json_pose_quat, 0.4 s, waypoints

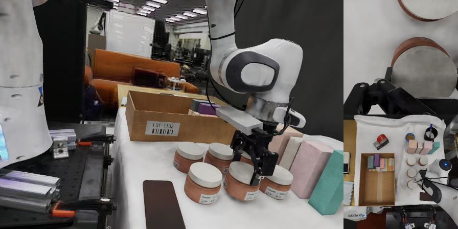R 553 -70 63, -1 -2 -100, 0 100 -2, 84. Camera 183 -450 347, 31 90 -31, 95 -27 19
{"arm": {"position": [0.553, -0.070, 0.063], "rotation": [0.005, -0.001, -1.000, 0.008], "gripper": 0.084}}

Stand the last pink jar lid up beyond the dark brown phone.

{"arm": {"position": [0.556, -0.070, 0.059], "rotation": [0.003, 0.001, -1.000, 0.005], "gripper": 0.043}}
